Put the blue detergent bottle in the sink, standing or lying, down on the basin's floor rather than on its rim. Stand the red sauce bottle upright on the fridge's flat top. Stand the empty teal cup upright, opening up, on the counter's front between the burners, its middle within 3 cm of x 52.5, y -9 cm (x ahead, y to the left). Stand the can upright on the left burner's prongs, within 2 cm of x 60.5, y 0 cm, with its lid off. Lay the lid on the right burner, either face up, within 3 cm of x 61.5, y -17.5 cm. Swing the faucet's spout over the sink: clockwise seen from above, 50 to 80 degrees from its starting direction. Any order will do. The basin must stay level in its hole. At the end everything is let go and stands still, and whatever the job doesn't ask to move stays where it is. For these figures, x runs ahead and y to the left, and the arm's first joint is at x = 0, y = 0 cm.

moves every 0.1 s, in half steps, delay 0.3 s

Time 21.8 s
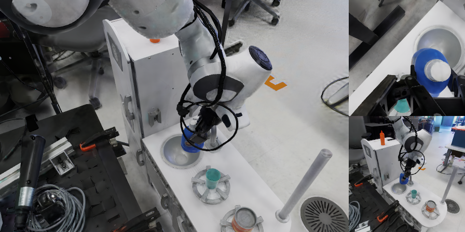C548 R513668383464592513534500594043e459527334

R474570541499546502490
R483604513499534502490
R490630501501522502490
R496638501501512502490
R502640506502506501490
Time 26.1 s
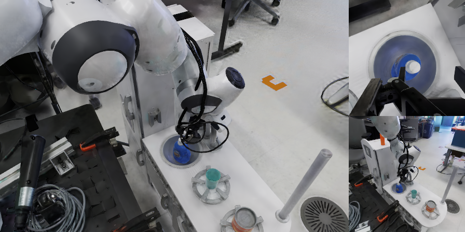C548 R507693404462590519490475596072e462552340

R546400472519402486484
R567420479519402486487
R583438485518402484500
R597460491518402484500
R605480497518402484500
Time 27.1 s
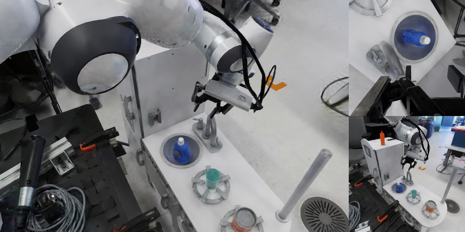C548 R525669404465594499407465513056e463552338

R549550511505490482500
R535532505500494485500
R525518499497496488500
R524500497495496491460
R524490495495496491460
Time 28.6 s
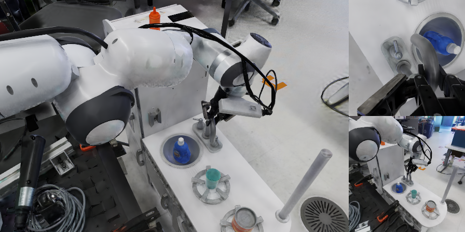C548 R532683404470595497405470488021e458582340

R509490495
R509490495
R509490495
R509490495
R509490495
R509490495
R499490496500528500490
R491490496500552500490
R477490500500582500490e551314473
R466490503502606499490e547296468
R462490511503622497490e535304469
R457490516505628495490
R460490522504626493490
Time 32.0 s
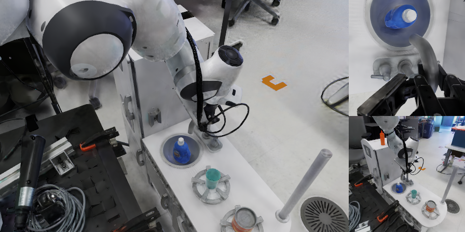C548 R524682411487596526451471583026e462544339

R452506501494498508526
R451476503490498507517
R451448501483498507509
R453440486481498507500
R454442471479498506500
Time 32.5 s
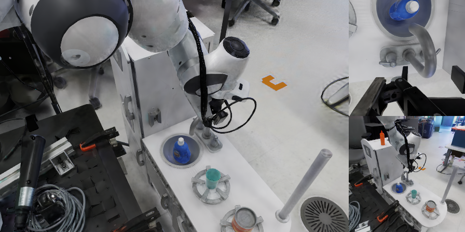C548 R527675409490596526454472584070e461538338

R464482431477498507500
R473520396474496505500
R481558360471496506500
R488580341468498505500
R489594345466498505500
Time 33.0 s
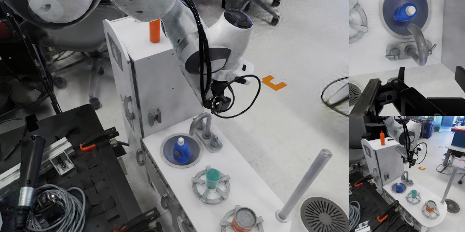C548 R528660405492598519456479588074e456527338

R490598353468498505500
R490608382474496505500
R488622406481494505500
R487630433487492506500
R488634451493492504500
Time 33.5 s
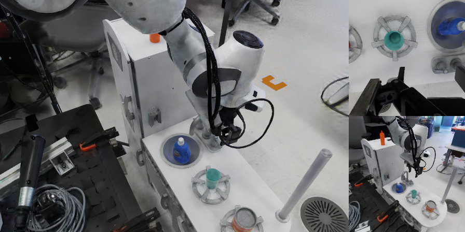C548 R532666378493600504460493591074e457525335

R490626472495490504500
R492616488497488503500
R492598500499486502500
R490584509499486502500
R487570512499486504500
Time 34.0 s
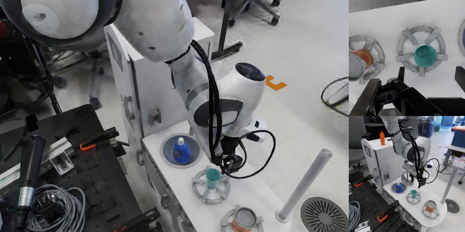C548 R533680360491600496463500593074e461532334

R485562515499486504500
R483556515499486504500
R483554515499486504500
R481554514499486504500
R481556514499486504500
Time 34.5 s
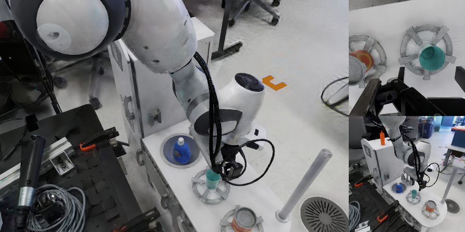C548 R534685359492600496463501593074e463536334

R480552512499488504500
R483544507499492504500
R488530503
R496514499
hold
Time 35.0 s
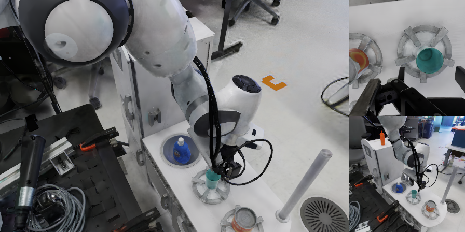C548 R533689361491600495458501591074e463539334

R502492499
R500492500
R496492499
R494494500
R493494498
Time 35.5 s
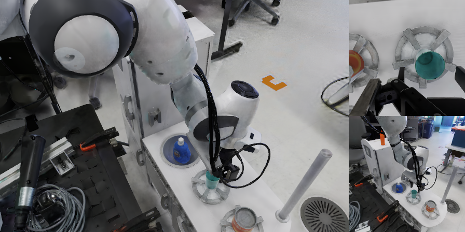C548 R533693361491599495457500590074e464543334

R493494498
R493494498
R493494498
R493494498
R493496498
R495498497
R496500499
R498500499
R500514500
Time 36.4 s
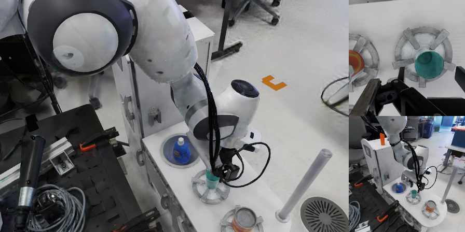C548 R532692361491599495457500590074e464542334

R501526502
R502548506
R504570507
R508580508
R515582510
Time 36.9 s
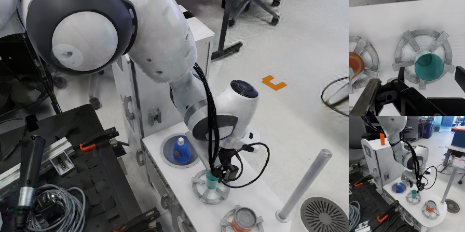C548 R531693361490599495457500590074e464542334

R520568511
R522554512
R524540512
R524530512
R522524511503504495460
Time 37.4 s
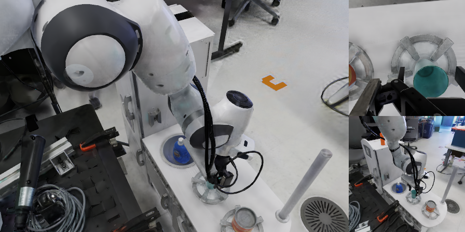C548 R529702360488599494456500590074e465549335

R519522509503504497460
R519522507503504497460
R517522508503504497460
R514520506501504498460
R510518506501502498460
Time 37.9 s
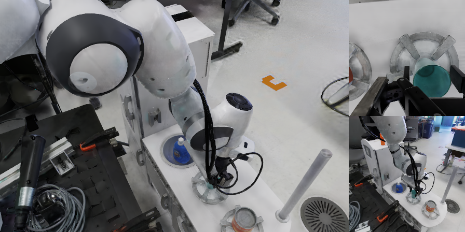C548 R530704361489599494456500590056e465551335

R505518505501502498460
R505518503501502498460
R505518503
R505518503
R505518503
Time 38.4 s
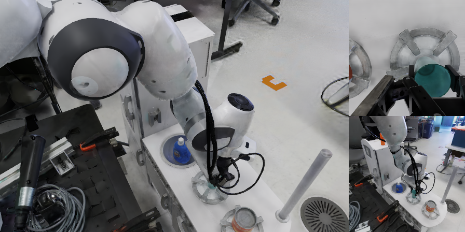C548 R531704361490599495457500590048e465552335

R505518503
R505518503
R503518503
R503518503
R503518503
R498502501
R494488500
R493452496
R492416494
R483402468
R474398443
R457420400
R442446369
R435474356
R433492357
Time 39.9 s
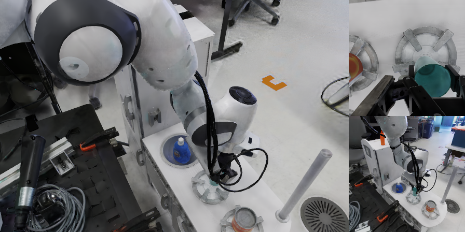C548 R532695359491600496458500591048e465544333

R443518394
R455540428
R469548465
R480554489
R489548499
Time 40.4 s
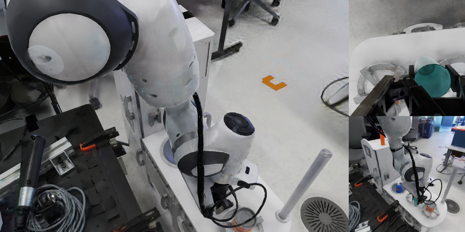C548 R525696335491599495459501591048e467537325

R499542502
R504532501
R508524500
R508512500
R508504500
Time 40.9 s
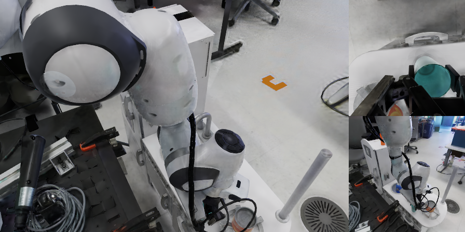C548 R521705332490599495459500591048e469543324

R504504499
R501504498
R501504498
R501504498
R499504498
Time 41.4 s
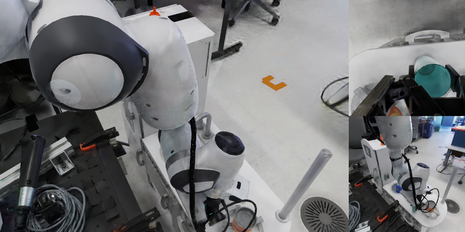C548 R522707333491599495459500591048e469545324

R499504498
R499502498
hold
hold
hold
hold
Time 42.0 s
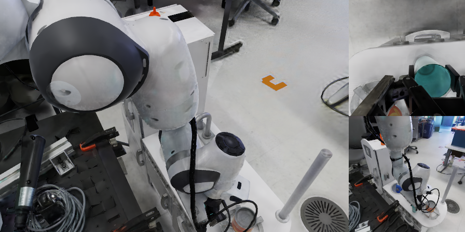C548 R522707333491599496457500590048e469545324

R498502499498500501537
R498500499498500501537
R499500498498500501537
R502494499500500500529
R504474501499506498520
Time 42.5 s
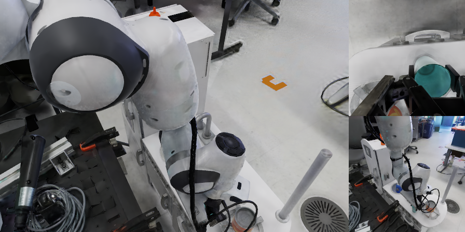C548 R522707333490599496457500590052e469545324

R504458501499512498512
R502420501499526496500
R498386501499540496500
R497364497498546494500
R496356495498548494500
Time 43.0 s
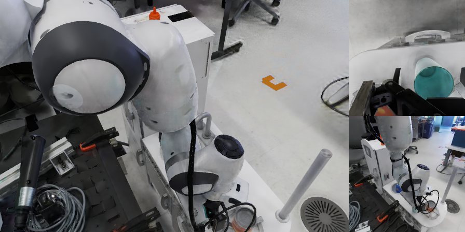C548 R522708332491600496460500592085e469545324

R520382488499550496500
R541414482499550496500
R564454476498552499500
R580484473498554501500
R586502480500552500500
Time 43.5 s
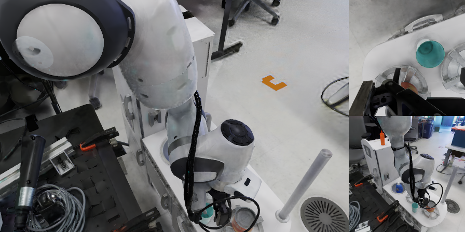C548 R529692332497600499485500599085e467534323

R587514486500548500500
R574520490500540500500
R562518493500534500500
R547512497501524502500
R534504501501518504500
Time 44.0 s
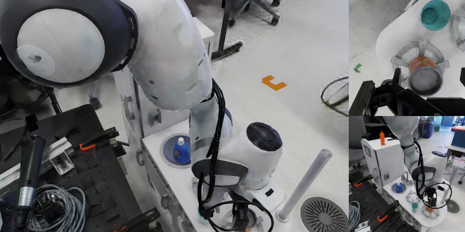C548 R543689327501600500515500599085e468536322

R520496505499514504500
R510492506499510504500
R502488506499508504500
R497488505500506506500
R497486505500506506500
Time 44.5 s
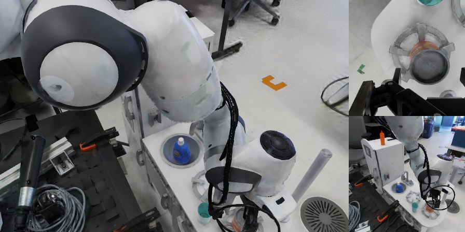C548 R551693325503600500526499597085e470544322

R497486505500504506500
R499486502
R496490501
R496492501
R494494502
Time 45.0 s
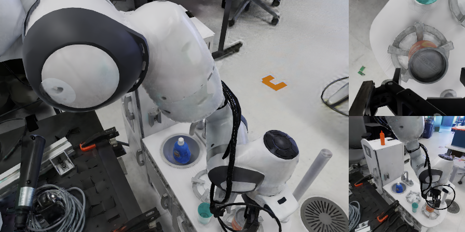C548 R551692326501600501528499596085e470544322

R496494501
R496494499
R497494497
R495496497
R495498497
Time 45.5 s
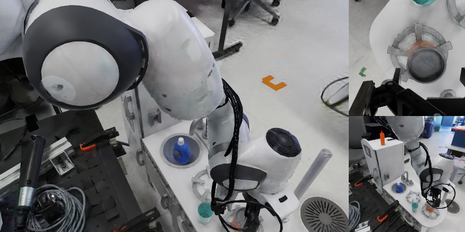C548 R551692326500600500528500596085e470544322

R493500498
R495500497
hold
hold
hold
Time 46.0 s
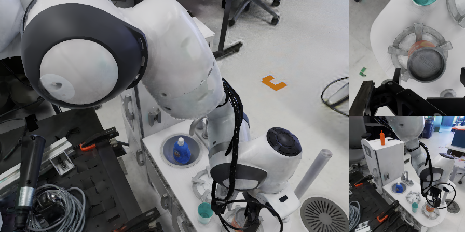C548 R551691326500600500529500596085e470544322

hold
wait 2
R502516501
R504530501
R506556500
R509580502
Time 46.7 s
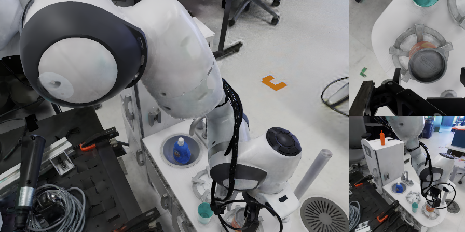C548 R551691326500600500528500596085e470544322

R517590501
R523590502
R528574503503502495500
R530558504502502493500
R530540504502504493500
R527530507502504493500
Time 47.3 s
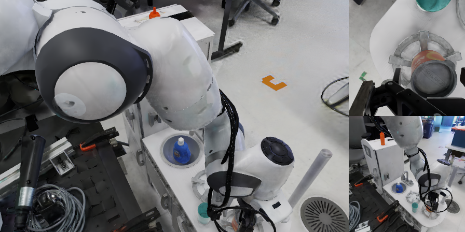C548 R548701325497600499527502596085e470550322

R524524506503504495460
R522522504503502495460
R519520503503502495460
R518520503503502495460
R518520503503502495460
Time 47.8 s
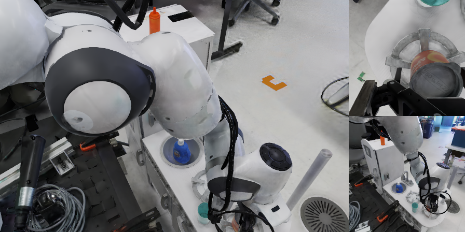C548 R550705325498600499527501596077e471555322

R518520503501502496460
R516520504501502496460
R513520503
R509520502
R504520501
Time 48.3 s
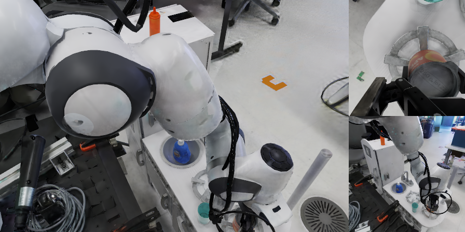C548 R551705326499600500528501596065e471556322

R504520501
R504520501
R504520501
R502520501
R502520501
R502520501
R502518501
R502518501
R498504501
R493488498
R489456505
R482424511
R459418545
R436420576
R411440610
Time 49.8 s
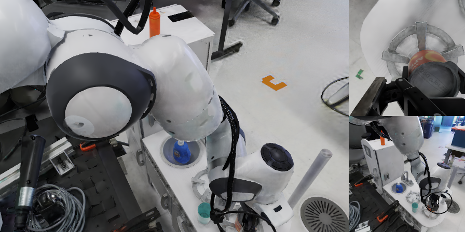C548 R553704326501600500528500596065e471555322

R393458628
R388472627
R392476618
R408490595
R425502573
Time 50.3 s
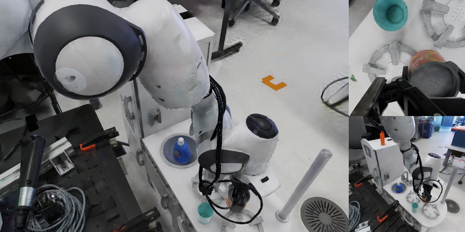C548 R544696344501600501527499596065e467547330

R449518539
R469532515
R482538497
R493538491
R499530496
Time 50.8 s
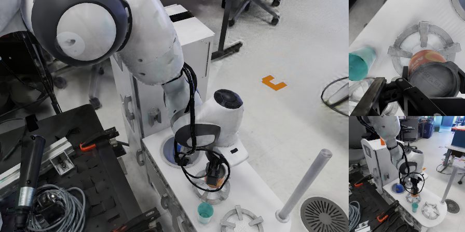C548 R531699362500600500526500596065e461546341

R502524501
R503512503
R501508504
R501508504
R499506504
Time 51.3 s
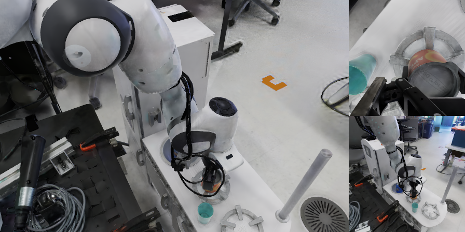C548 R529705361500600499527501596065e461550342

R499506504
R499508502
R499508502
R499508502
R497508503
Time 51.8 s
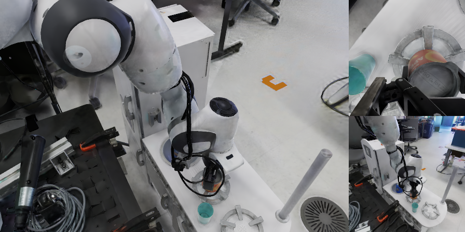C548 R530705361501600499528501596065e461550341

R497508503
R497508503
R497508503
R497508503
R497506503502500501521
R497506503502500501521
R497504503502500501521
R498500501500498500514
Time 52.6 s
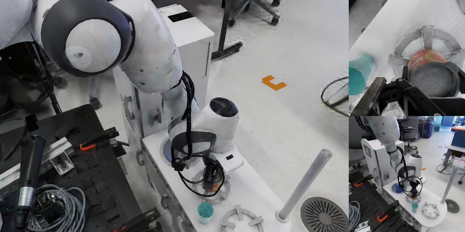C548 R530705361501600499529500596065e461550341

R503480497500498500505
R507462496
R509454495
R507448494
R502454491
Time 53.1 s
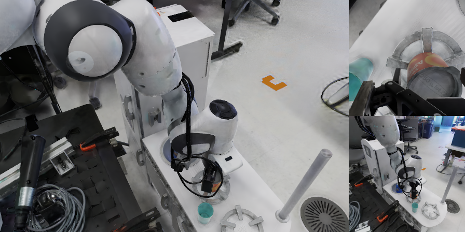C548 R529707362500600500529500596085e461552341

R495460491
R488468489
R486472487
R484472486
R484472486
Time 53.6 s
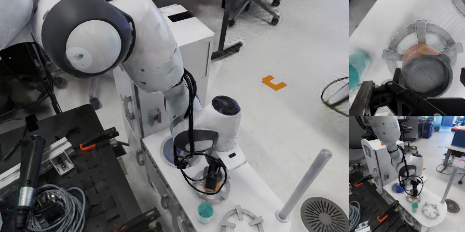C548 R532704363502600501529499596085e461550341

R484474488
R485478492
R488486495
R491494498
R496502499
R500506500
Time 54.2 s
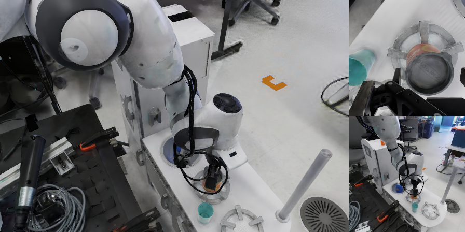C548 R531700361501600500529499596085e461547341

R502508499
R506506500
R506506500
R507506502
R507506502
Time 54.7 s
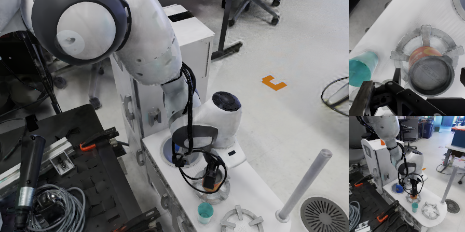C548 R530699361500600500528500596085e460545341

R505506503
R505506503
R505506503499500498460
R505504503499500498460
R505502503500500500460
R504502501500500500460
R502500501500500500460
R500500500500500500460
R495488497500500500460
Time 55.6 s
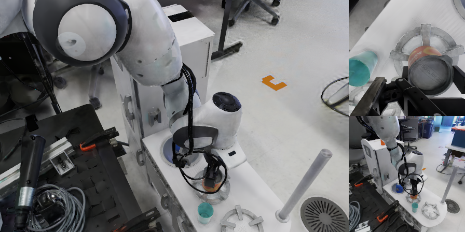C548 R530700361500600500528500596065e460546342

R491474496
R490448494
R488422495
R493408483
R494402473
R507426438
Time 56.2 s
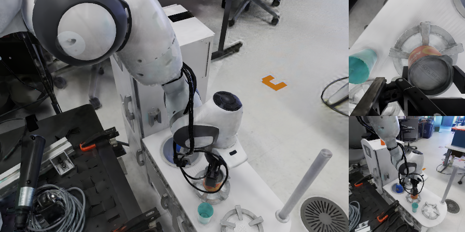C548 R531699361501600500528500596065e460546342

R522450409
R537476380
R550492361
R556510361
R563524370
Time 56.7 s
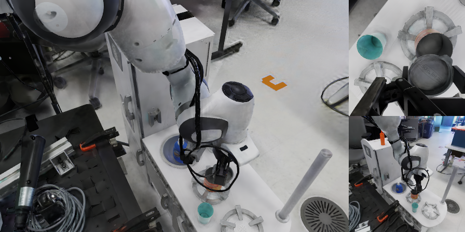C548 R537688354502600499529500596065e460537338

R557552399
R547578424
R532592460
R520598482
R514586498
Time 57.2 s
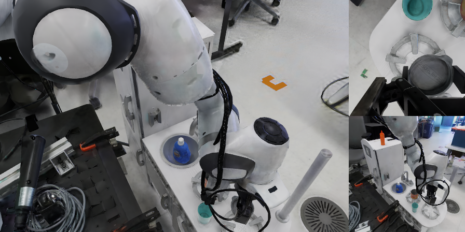C548 R547690328501600499530501595065e467541326

R514572504
R514552504
R514540504
R513528503
R511522501
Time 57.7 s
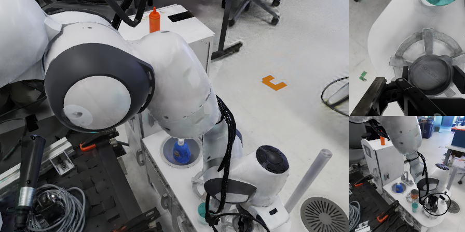C548 R549706324500600499529501596065e471556323

R508512500
R506506500
R504504499
R502504499
R500504500
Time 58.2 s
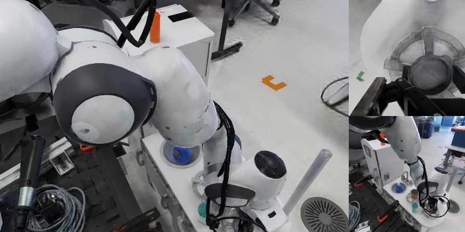C548 R551711324501600499528501596065e471561323

R500504500
R499504498
R499504498
R499504498
R498504499
R498504499
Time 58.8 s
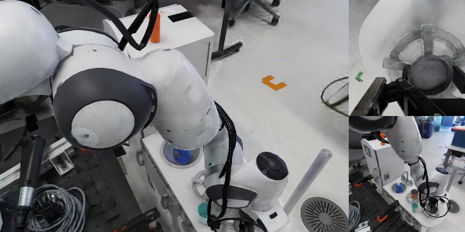C548 R551711324500600500528500596065e471562322

R498504499
R498504499
R498502499500502500521
R498502499500502500521
R498500499500502500521
R500496500500502500514
